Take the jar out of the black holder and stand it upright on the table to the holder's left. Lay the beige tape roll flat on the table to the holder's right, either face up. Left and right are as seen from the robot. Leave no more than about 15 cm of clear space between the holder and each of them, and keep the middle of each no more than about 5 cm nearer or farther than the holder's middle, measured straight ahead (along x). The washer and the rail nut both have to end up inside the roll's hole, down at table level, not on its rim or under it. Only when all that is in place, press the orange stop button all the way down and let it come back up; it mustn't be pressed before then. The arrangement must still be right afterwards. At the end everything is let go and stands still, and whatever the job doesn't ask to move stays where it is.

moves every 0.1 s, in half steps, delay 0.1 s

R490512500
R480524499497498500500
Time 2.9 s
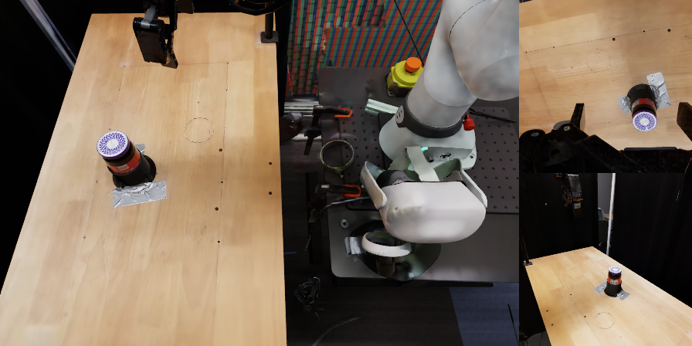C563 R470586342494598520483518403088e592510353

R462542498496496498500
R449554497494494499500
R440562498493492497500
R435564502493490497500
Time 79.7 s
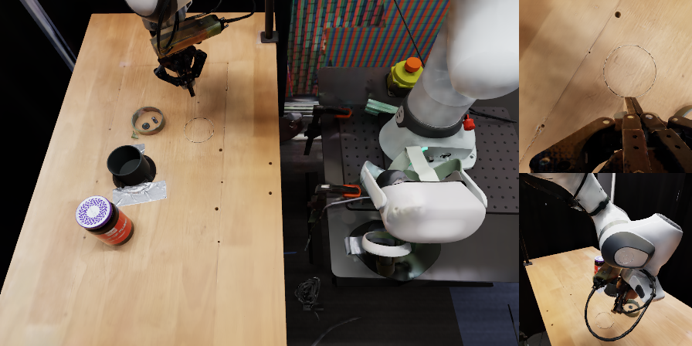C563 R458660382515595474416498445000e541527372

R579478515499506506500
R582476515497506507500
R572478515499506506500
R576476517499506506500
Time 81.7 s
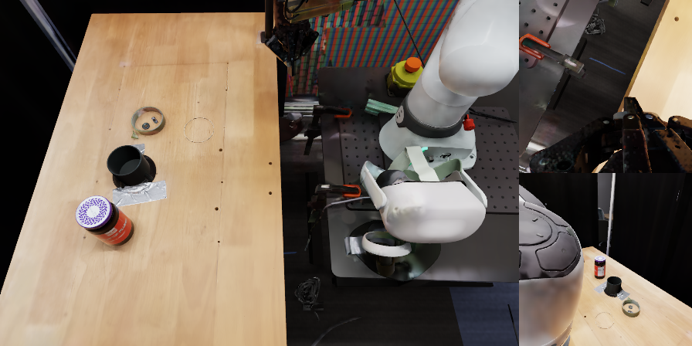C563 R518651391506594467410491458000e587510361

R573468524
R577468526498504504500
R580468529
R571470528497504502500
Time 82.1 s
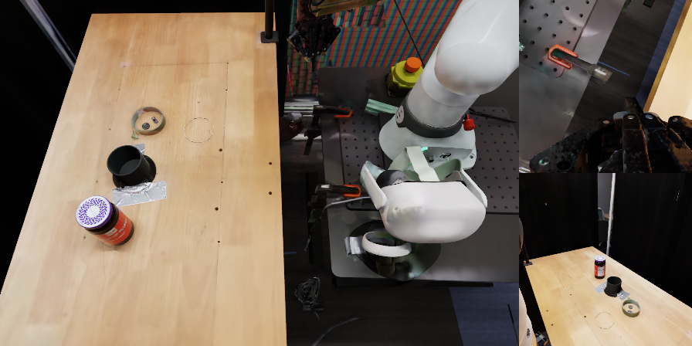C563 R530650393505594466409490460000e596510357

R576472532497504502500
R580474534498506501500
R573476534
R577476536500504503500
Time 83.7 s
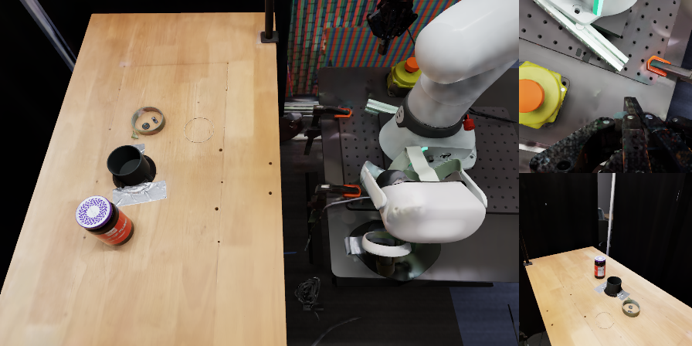C563 R573650407495593463406483470000e608514343

R598490558494504495500
R597490557494504495500
R578490548495502493500
R570490543494502492500
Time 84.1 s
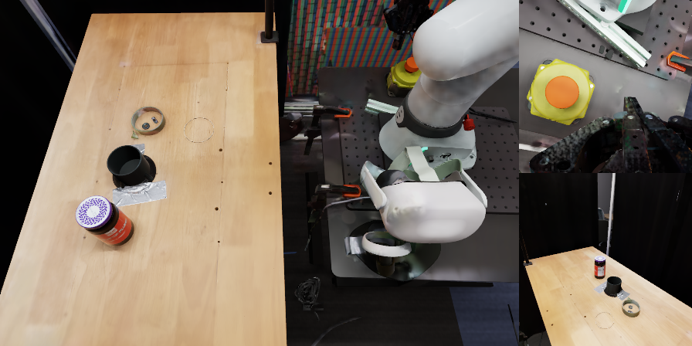C563 R583651412492592462406481473000e606513346

R565488540494502492500
R565488540495502493500
R564488538495502493500
R560488536495502493500
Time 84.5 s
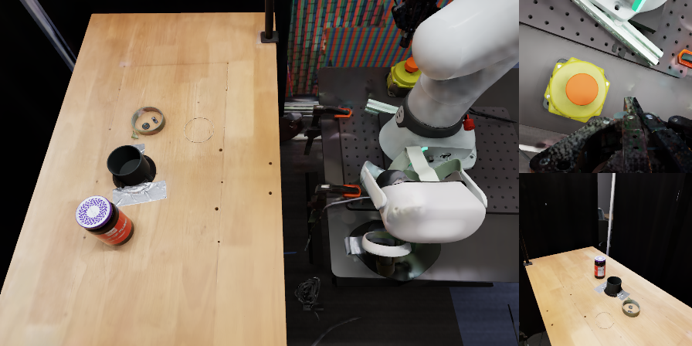C563 R588651414492592461406481474000e605512349

R556486534495502493500
R555486532497502492500
R555486532497502492500
R554486531497502492500
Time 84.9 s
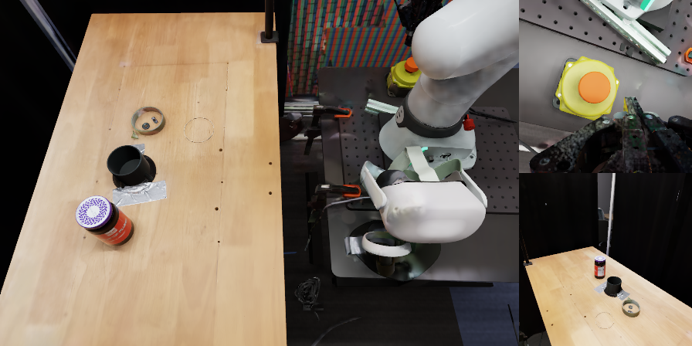C563 R591651416491592461405480475000e604512351

R548486530497500492500
R544486528497500492500
R539486527497500492500
R537486525497500492500
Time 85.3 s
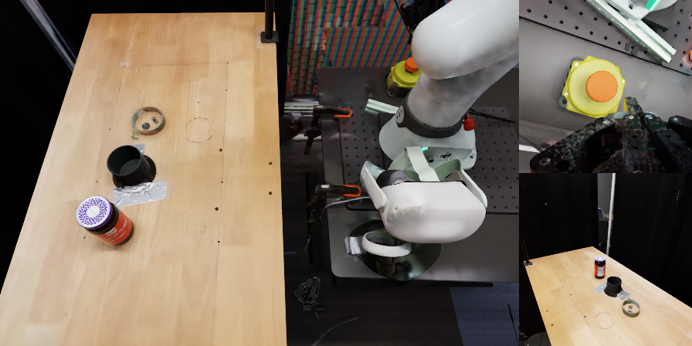C563 R593652416492592461405480475000e604512352

R536484523497500492500
R535484525498500494500
R529486521
R520490515
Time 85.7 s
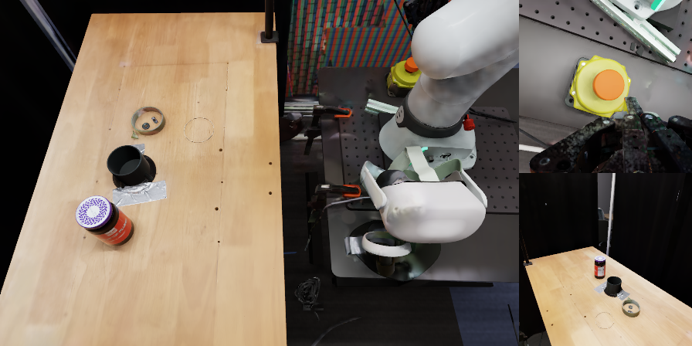C563 R596651418493591460405482475000e603511353

R512496506
hold
hold
R496500498
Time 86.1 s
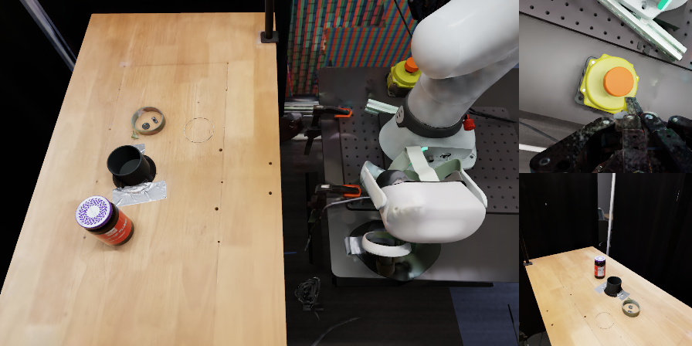C563 R598650420494591460405483475000e603511355

R496500498
R496500498
R496500498
R496500498
R496500498
R496500498
R496500498
R496500498
R496500498
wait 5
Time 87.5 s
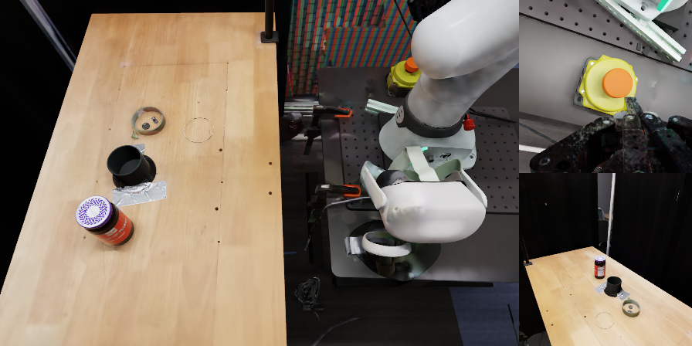C563 R598650419494591459405483475000e603511355

hold
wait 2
R500514486
R500528468
R500540456502502499500
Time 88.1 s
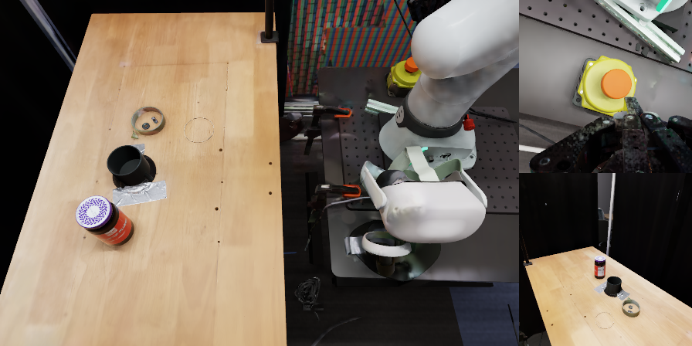C563 R597650418494591459405482475000e603511354

R502544454
R502536464504504499500
R501532477506506498500
R501532487506506498500
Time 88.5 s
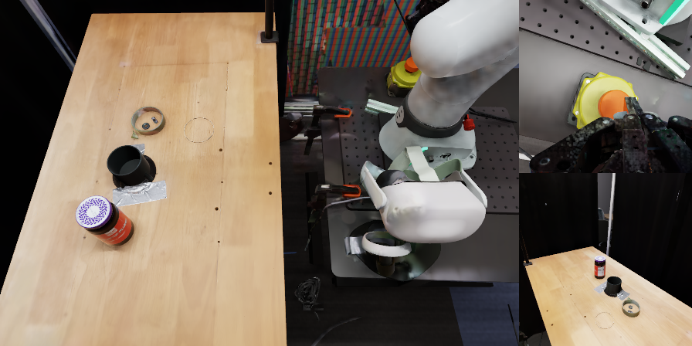C563 R597656411495591458405482474000e603511353

R502524496506506498500
R504524499504506499500
R507524503503506498500
R508522504502506499500
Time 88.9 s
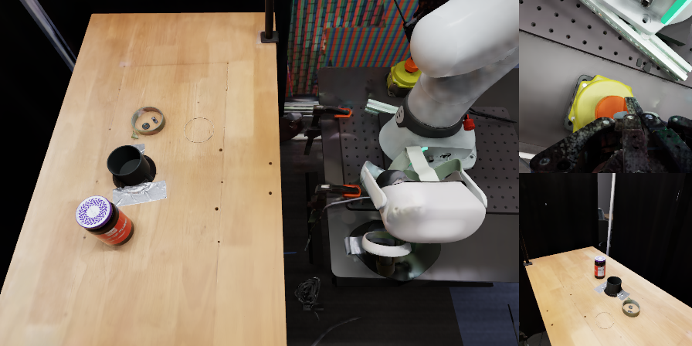C563 R596658409494591460405482474000e603511353

R508524504
R508528504
R506530505
R506532505
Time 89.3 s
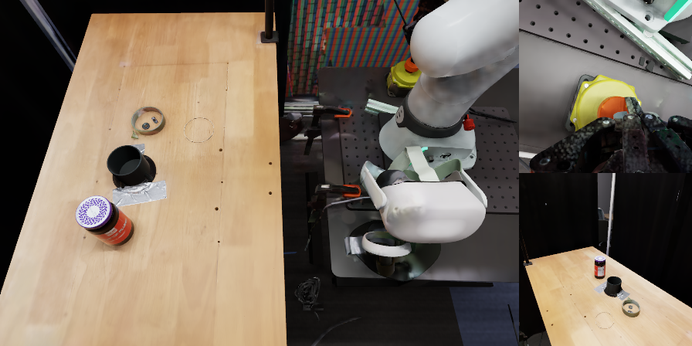C563 R597660409494592461405483475000e603511355

R502526506
R502520506
R500514507
R500512507
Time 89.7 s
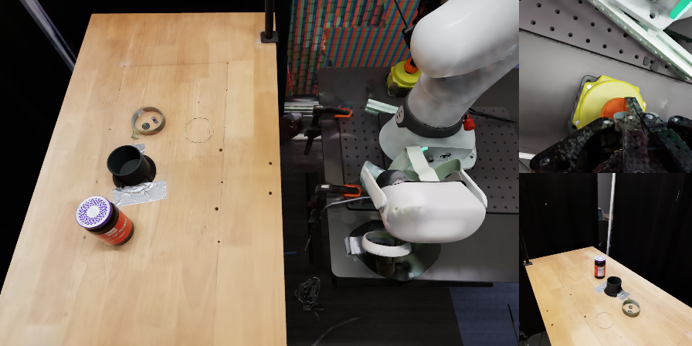C563 R598662409494592461405483475000e602511358

R500512507
R500512507
R500510507
R502508506
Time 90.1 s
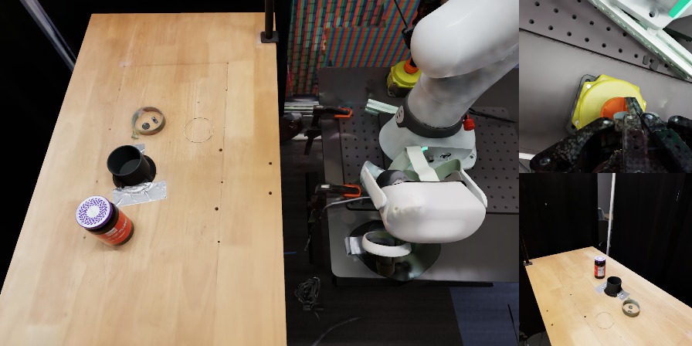C563 R597663409493592461405483476000e602511358

R502508506
R502488506
R502470506
R502436506500500497540
R502404503500500497540
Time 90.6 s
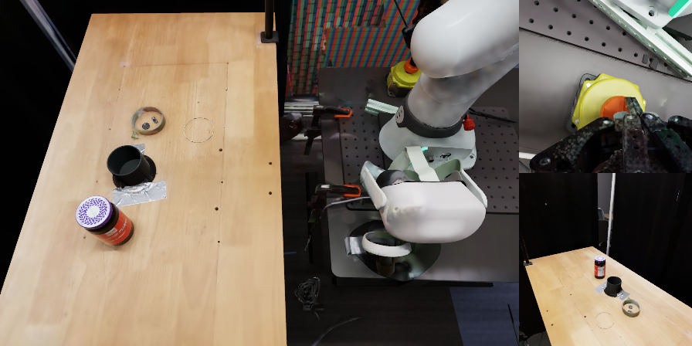C563 R597662410493592461405482476001e602511357

R504382502500502497540
R507370500503504498540
R509402499503504498540
R511436495504504495540
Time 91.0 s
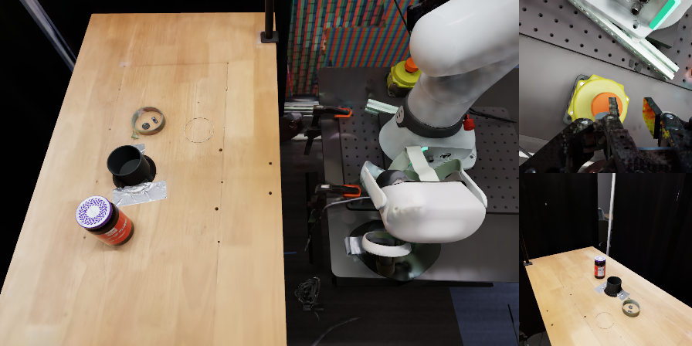C563 R596649411493591460405481474034e606513345

R511466492501504494540
R515482490499504491539
R515488490499504491530
R515488490497504492522
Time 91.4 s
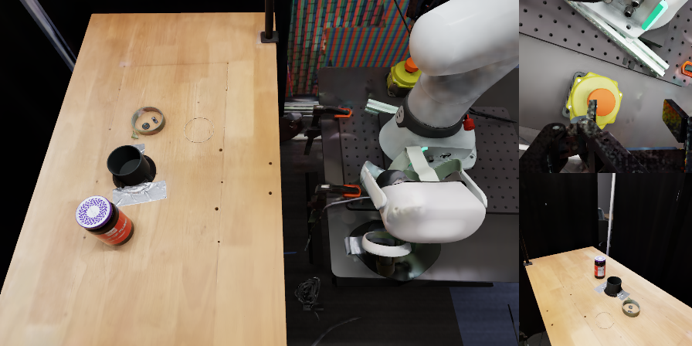C563 R596644411492592461405481474070e608515337

R511490492498502494513
R507492495
R503494498
hold
